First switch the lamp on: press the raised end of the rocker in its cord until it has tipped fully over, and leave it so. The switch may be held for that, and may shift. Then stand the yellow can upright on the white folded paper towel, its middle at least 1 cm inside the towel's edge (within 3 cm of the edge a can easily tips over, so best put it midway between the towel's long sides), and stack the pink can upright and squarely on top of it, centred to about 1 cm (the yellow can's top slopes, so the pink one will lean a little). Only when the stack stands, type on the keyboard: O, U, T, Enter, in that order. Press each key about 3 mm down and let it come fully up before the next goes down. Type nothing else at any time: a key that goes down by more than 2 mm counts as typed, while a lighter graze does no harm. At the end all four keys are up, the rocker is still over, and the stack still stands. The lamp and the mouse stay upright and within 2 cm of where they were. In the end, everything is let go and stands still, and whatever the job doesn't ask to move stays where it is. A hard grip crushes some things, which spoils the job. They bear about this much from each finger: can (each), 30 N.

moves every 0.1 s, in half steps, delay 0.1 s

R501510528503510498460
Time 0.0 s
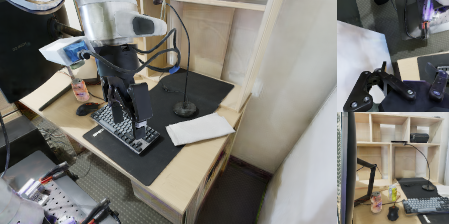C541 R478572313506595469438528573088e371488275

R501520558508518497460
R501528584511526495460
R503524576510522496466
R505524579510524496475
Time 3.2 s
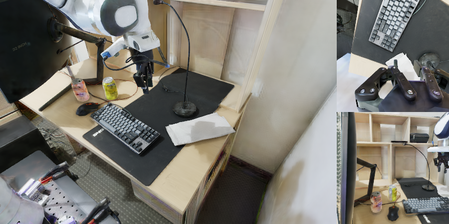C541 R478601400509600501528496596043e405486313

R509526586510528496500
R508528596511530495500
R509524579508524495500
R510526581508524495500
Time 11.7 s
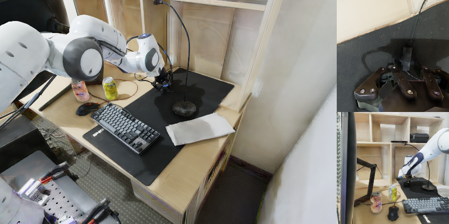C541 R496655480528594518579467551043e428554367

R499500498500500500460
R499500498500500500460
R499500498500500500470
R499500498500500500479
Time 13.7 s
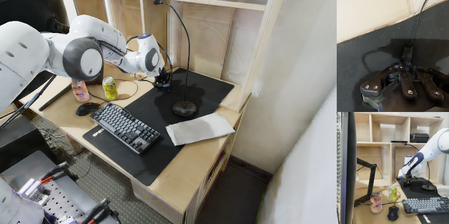C541 R496655480528594518579467551018e428554367

R499502498500500500520
R499502498500500500520
R499500498498500501513
R498502497
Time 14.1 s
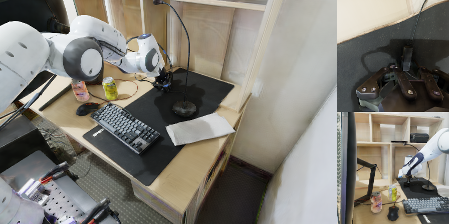C541 R496655480528594519579466551038e428554367

R497502495
R497502495
R497502495
R497502495
R497502495
R497502495
R497502495
R487474491
R480446487
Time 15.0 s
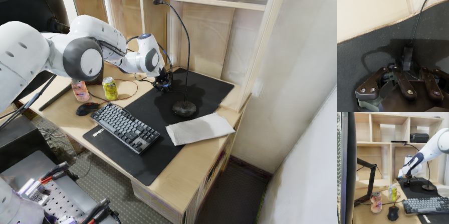C541 R496655480528594518579467551039e428552367

R463424483498492501540
R450404480497486499540
R431400477494472501540
R419404473491460501539
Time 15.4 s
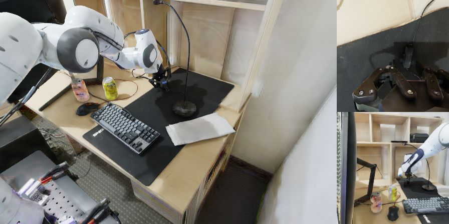C541 R490647479525595518576469556059e426544366

R412412468488454500530
R409420465487450501521
R410422462487448501512
R415422462488448500500
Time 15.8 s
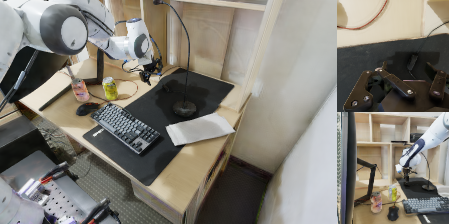C541 R475638477518597518561475575088e423531362

R420424463487448499500
R424426462487450499500
R450440470491464496500
R451446471492464495500
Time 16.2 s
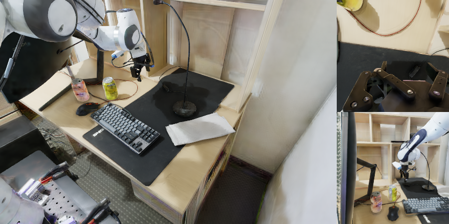C541 R461629474511598515539482590088e421522358

R447448472492460495500
R462458477495468496500
R455454477493466497500
R449454475493462497500
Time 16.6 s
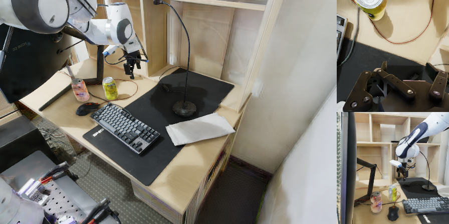C541 R452626472507599513523486596088e419517356

R464460480495470496500
R457460480495468496500
R450462480493462497500
R463466483495470496500
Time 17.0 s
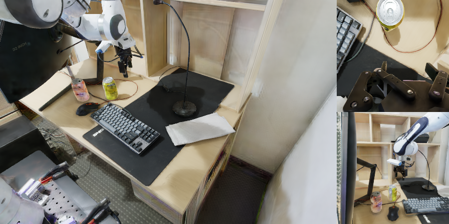C541 R442623470503600509505490599088e417514354

R456468483495468496500
R449468482493464497500
R464472485495470496500
R461474487495470496500
